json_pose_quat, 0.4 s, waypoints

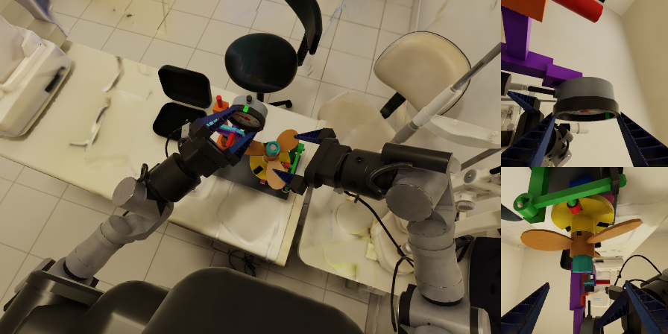R 416 -14 208, 21 76 -61, -97 25 -2, 102. L 413 94 315, 79 -54 29, 0 48 88, 82. Camera 163 0 786, 32 10 -94, 31 -95 0
{"right": {"position": [0.416, -0.014, 0.208], "rotation": [0.354, -0.555, 0.706, 0.261], "gripper": 0.102}, "left": {"position": [0.413, 0.094, 0.315], "rotation": [0.773, 0.459, 0.377, 0.224], "gripper": 0.082}}

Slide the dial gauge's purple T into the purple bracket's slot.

{"right": {"position": [0.415, -0.014, 0.208], "rotation": [0.357, -0.552, 0.707, 0.261], "gripper": 0.103}, "left": {"position": [0.413, 0.094, 0.304], "rotation": [0.773, 0.458, 0.378, 0.224], "gripper": 0.041}}
